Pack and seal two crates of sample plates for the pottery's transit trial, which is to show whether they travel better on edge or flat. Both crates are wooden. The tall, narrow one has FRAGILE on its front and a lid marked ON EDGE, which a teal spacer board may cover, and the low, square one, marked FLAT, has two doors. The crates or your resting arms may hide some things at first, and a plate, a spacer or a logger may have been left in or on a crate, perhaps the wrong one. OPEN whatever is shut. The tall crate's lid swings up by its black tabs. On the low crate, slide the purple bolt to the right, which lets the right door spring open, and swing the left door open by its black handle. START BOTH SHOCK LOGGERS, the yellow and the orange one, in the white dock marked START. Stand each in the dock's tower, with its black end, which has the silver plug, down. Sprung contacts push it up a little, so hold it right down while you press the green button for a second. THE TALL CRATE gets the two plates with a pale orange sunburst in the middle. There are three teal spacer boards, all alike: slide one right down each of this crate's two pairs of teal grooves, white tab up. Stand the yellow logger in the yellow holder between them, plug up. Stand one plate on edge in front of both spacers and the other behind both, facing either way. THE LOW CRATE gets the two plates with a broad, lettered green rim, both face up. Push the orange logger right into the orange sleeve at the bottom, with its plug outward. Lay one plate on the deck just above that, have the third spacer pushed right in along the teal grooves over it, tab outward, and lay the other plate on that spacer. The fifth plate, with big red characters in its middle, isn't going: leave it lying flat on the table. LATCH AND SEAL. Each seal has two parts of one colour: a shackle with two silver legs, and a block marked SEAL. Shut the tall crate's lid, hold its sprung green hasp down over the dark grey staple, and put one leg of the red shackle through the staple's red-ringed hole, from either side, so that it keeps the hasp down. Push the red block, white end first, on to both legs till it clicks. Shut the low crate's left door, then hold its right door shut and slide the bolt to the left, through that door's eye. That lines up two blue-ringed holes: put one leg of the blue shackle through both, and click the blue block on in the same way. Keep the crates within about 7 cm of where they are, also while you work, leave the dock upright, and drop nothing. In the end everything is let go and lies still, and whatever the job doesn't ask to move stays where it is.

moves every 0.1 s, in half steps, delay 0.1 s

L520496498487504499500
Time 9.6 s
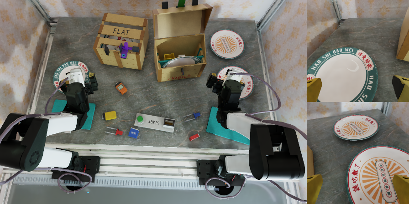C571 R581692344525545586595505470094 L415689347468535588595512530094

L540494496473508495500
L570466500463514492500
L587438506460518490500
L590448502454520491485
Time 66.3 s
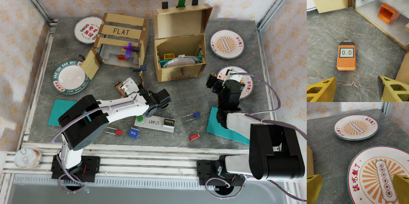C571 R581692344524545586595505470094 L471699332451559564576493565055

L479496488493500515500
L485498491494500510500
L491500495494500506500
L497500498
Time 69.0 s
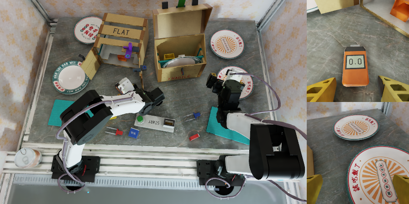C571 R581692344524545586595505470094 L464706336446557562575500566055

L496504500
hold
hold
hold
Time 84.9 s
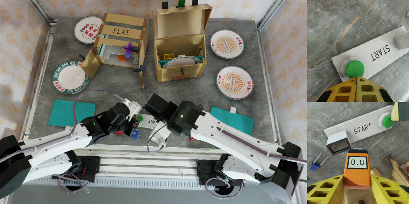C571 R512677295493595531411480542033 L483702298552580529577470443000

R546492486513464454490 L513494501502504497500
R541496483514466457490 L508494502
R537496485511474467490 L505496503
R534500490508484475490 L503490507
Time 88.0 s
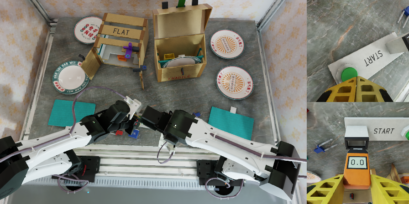C571 R516680292507592538402500518033 L485698299555578529575469441000

R498516508
R498520508497500501490
R494520510
R490516513
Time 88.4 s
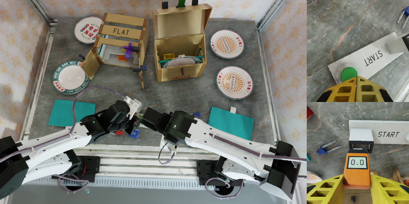C571 R518681292509592537402503518033 L485698299555578529575469441000

R487512511
R487510511
R487510511
R487510511
R487510511
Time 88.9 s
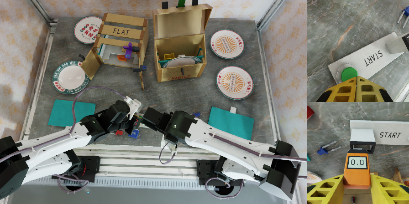C571 R518682292510592537402503517033 L485698299555578529575469441000

R488508509
R491508504
R493506500
R497504498
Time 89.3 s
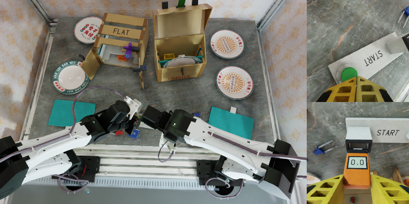C571 R517683294508592538402501518033 L485698299555578530575469441000

hold
hold
hold
hold
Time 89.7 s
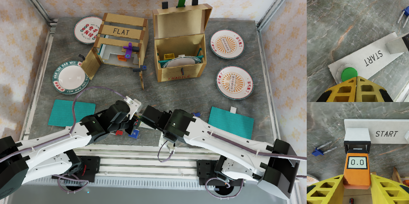C571 R516683293507592537402501518033 L485698299555578530575469441000

R500506500499502497490
R500514500499504495490
R500512500499504495490
R500512500498504496490
R499510502499506497490
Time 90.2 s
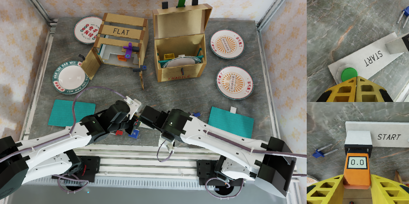C571 R517685293510593536402504518033 L485698299555578530575469441000

R499508502499506497490
R499510502499506497490
R500510500499508497490
R500508500499508497490
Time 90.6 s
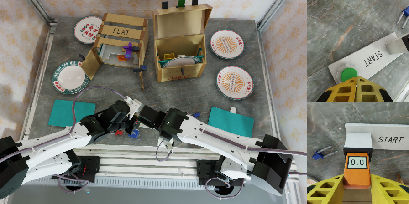C571 R516687293512593535402506519033 L485698299555578530575469441000

R500504500499506497490
hold
R502496501
R502494501
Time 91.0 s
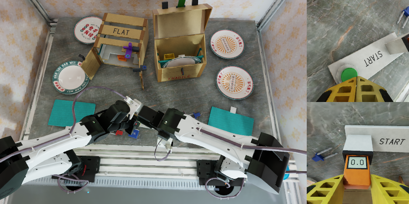C571 R516689293514593534402507520033 L485698299555578530575469441000

R502494501
R502494501
R500494500
R500494500
R500494500
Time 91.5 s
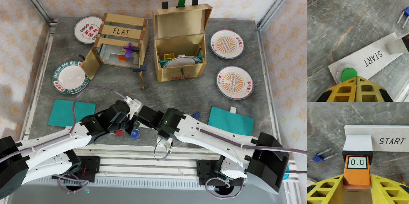C571 R516689293514593534403507521033 L485698299555578530575469441000

R501494498
R503494499
R503496499
R503496499
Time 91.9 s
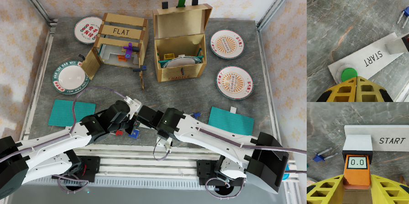C571 R516689294514593533403507522033 L485698299555578530575469441000

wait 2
R497510501506494506490
R493520503509490512490
R498538499509490512490
R503546499507490511490
